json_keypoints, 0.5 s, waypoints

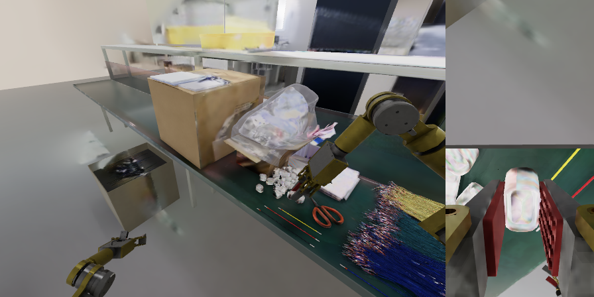R 498 -245 72, 14 35 -93, -97 23 -6, 18. L 569 423 -274, 74 1 -67, 2 -100 1, 83. Base. Camera 52 -2 533, 85 0 -53, 0 -100 -1
{"right": {"points": [481.6, -287.0, 183.4, 516.8, -249.8, 73.3, 480.0, -241.1, 70.9]}, "left": {"points": [479.2, 422.1, -193.9, 569.6, 371.4, -273.3, 567.5, 474.4, -274.6]}, "base": [0.0, 0.0, 0.000]}

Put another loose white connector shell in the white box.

{"right": {"points": [548.6, -409.5, 245.7, 605.0, -379.6, 142.9, 581.3, -360.9, 139.8]}, "left": {"points": [479.0, 422.0, -193.9, 569.6, 371.4, -273.2, 567.4, 474.4, -274.6]}, "base": [0.0, -0.1, -0.003]}
